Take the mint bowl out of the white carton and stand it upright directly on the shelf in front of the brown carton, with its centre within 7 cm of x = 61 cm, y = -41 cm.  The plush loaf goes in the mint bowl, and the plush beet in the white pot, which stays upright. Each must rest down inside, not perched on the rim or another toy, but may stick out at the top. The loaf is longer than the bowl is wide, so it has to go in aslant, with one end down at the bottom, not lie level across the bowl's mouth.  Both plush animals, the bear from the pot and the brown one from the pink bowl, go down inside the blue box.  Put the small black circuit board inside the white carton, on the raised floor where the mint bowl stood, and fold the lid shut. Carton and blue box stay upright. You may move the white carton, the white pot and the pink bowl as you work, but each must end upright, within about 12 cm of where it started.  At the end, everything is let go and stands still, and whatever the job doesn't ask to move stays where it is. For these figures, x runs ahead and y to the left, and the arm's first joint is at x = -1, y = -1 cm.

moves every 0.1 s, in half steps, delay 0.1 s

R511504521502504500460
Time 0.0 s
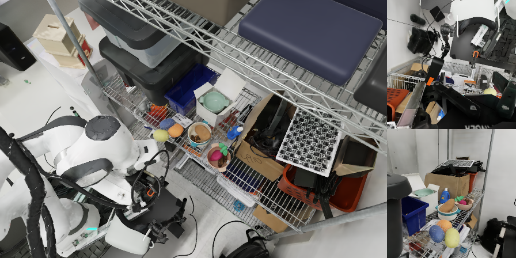C563 R459704303507599491412511547088e348635255

R525510541502510500460
R548520586506518499460
R569526621506526501460
R588532646506532501460
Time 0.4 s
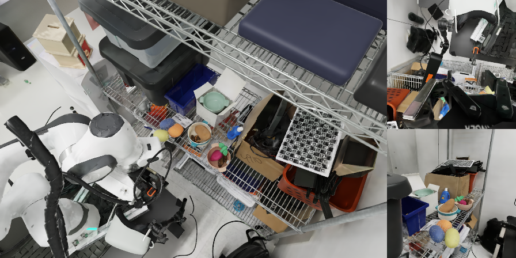C563 R461706309507599493415510551060e351633258

R599536657507534503460
R606542660507536503470
R609548657505538503480
R609554653505538503491
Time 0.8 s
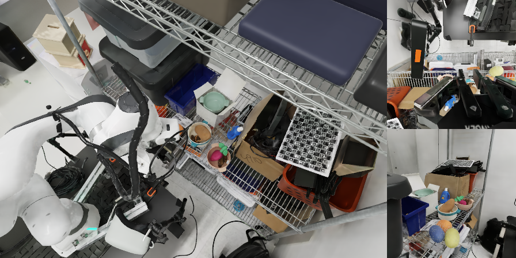C563 R471711328506600496423508563024e365626269

R609558653507538503500
R609564651507538505500
R608568649507538503500
R608574647507538503500
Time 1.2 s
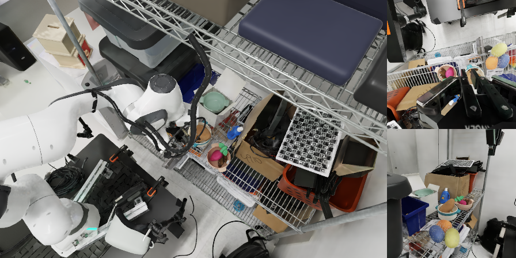C563 R486722352504600499437503578015e386625289

R608578645507536503500
R608582645509536503500
R608584645509536503500
R608584645509536503500
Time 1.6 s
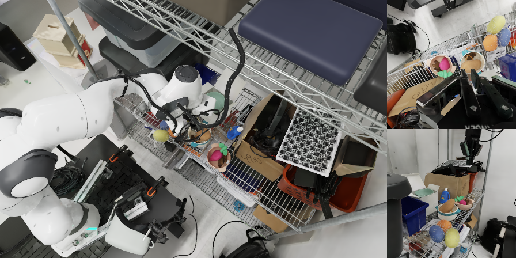C563 R499734372502600502452499588015e403631307

R608584647507536503500
R608584647507536505500
R606584647507536505500
R598578635507534505500
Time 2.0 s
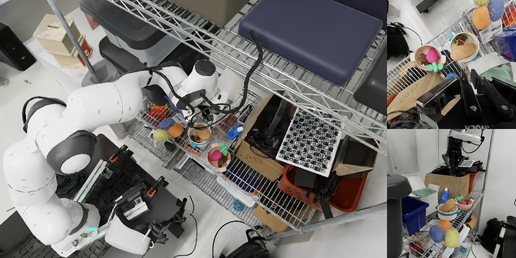C563 R512747391501600506469495595015e417645322

R588572624505530507500
R573556602505526505500
R564542587505522505500
R548524561505516505500
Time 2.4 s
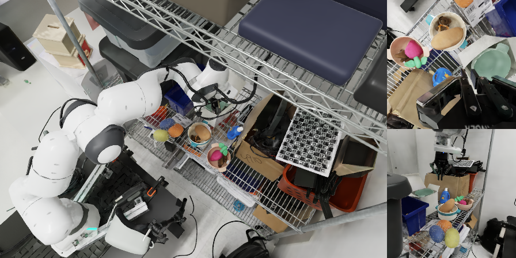C563 R523759408501600508483492598015e428663333

R537512543503512506500
R524500527503508504500
R515494518503504504500
R506490511
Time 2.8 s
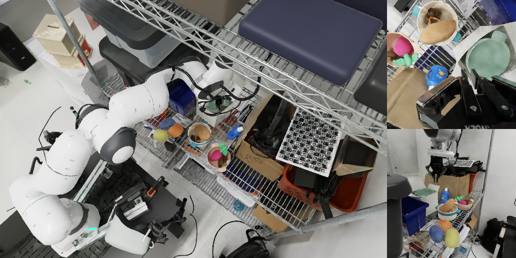C563 R527763413500600508488492599015e432674336

R501490508503502504500
R501490506503504506500
R499492504503504506500
R501494504
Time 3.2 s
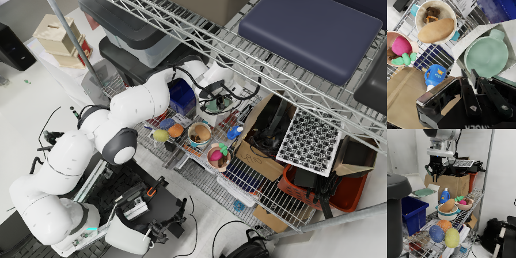C563 R528762414500600509488491599015e433676337

hold
hold
hold
hold
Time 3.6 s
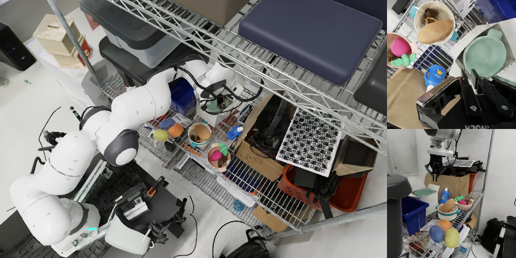C563 R528761414499600510489490599015e434677336

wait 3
R499522506
R500546516
R497574521
R496594525
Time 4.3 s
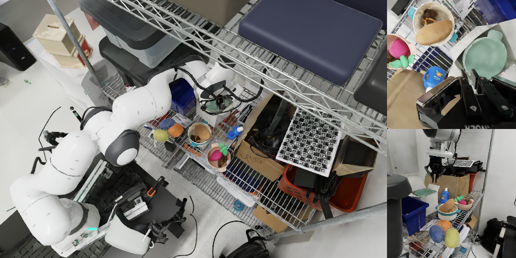C563 R527764415498600509490490599015e434679337

R497590523
R503576522501500494500
R507558519501500494500
R509546519503500493500
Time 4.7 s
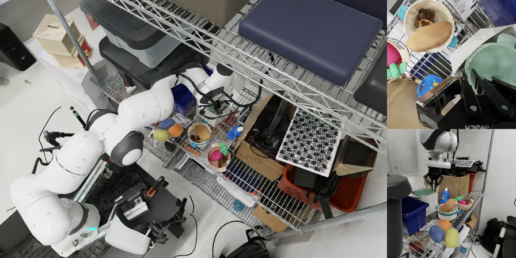C563 R525778417496600508490491599015e436686339

R506536513503500493500
R503532508503500493500
R503522506503500493500
R501512504503500493500
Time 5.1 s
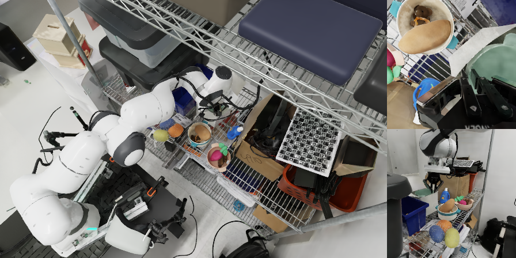C563 R525783418496600508490491599015e436689339

R501506504
hold
hold
hold
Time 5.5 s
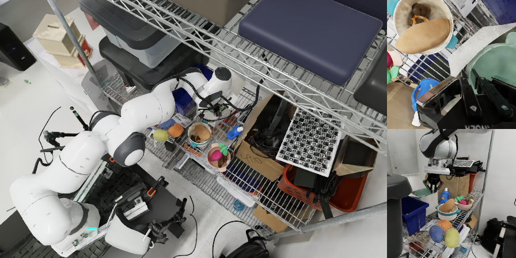C563 R526785418497600509490490599015e436689340

R496500499
R493500495
R493498493
R495498493
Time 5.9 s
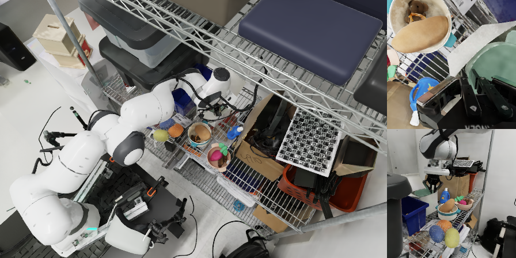C563 R526785419499599510490490599015e435688340

R497498494
R501498494
R503500495498500500486
R504500497498498500486
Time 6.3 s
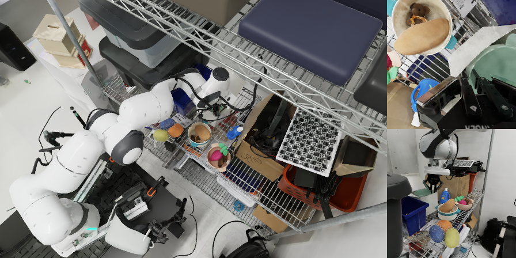C563 R525785418499600510490490599013e435687340

R502500500498498500489
hold
R496480499
R491458493
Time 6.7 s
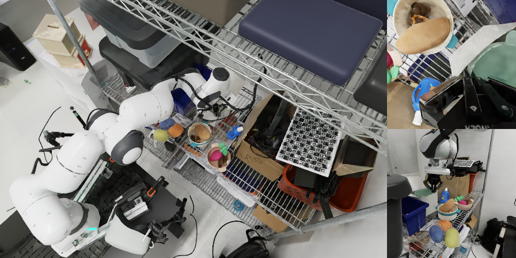C563 R525784418499600510490490599004e435686340

R491434493
R491416491
R493398493
R497388494
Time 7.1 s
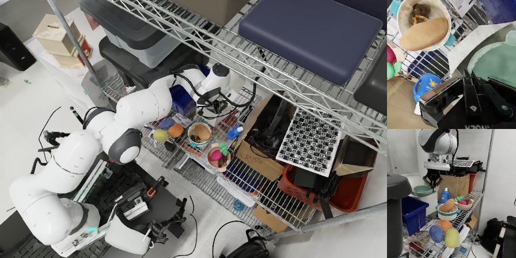C563 R526776419500599510489490599004e434682339

R492400459498508502496
R484416424496516503496
R470452371496528503496
R455478339497536505496
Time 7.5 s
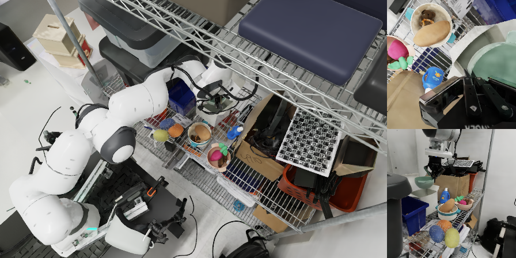C563 R526762414500600510492490599004e431672336

R442496321498540502496
R430504312501542504496
R428512311501542504496
R435512314502542502496
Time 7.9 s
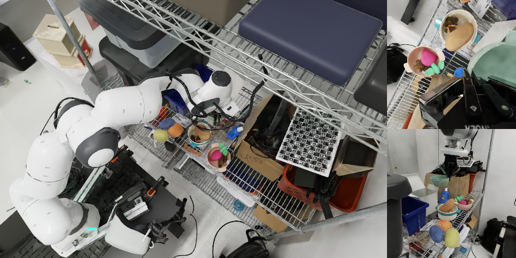C563 R524761388501600507511492599004e425655327

R469516325504544499496
R500518334504544499496
R539528350504544497496
R570536364504544497496
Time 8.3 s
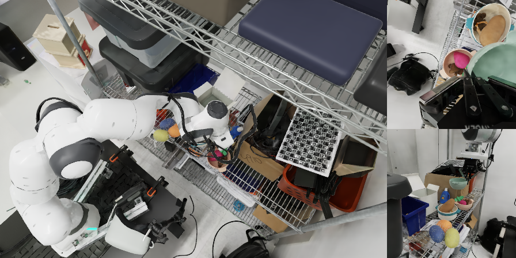C563 R521765360501600507532493595004e421645318

R594544376503542495496
R610552386501542496496
R623560392501540496496
R632566398501538496496
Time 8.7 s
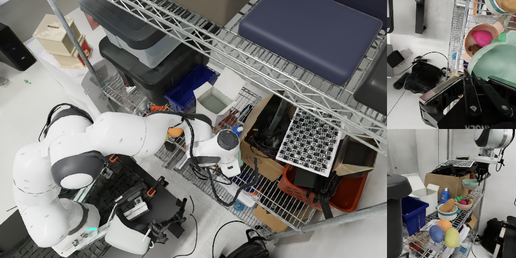C563 R530770336503600508551492585004e426647313

R625584422499532496496
R616600441499526496496
R591616474499516496496
R572626497499508496496
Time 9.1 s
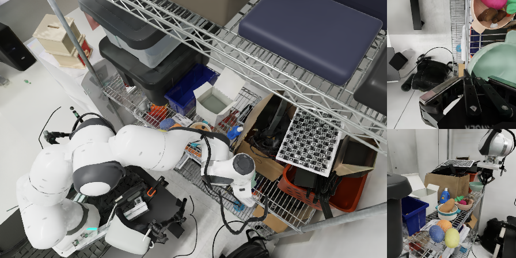C563 R543780321505600507564492576004e436656311

R554616512
R545600517
R539578518
R537562517
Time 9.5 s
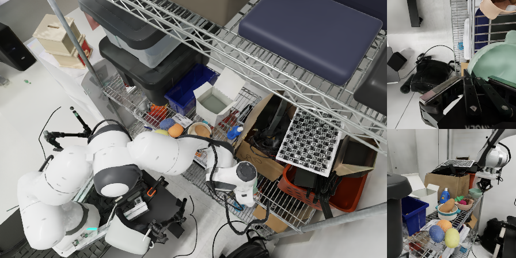C563 R547796319505600505566493575004e443667313

R529548516
R518542513506502497496
R516530514
R518520513
